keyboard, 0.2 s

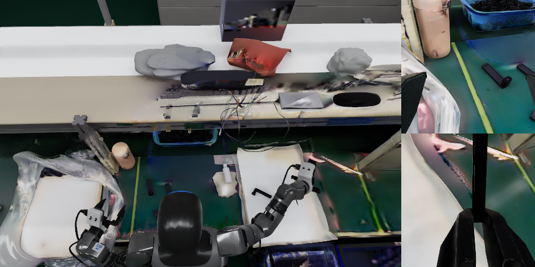R 476 978 364, 65 56 51, 76 -45 -47, 7. L -318 952 248, 31 27 91, 95 -7 -30, 82. Camera 1101, 1 86 51, 100 -1 0

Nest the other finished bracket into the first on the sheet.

R> a22 r14 w16 k5 q18 l4 x7
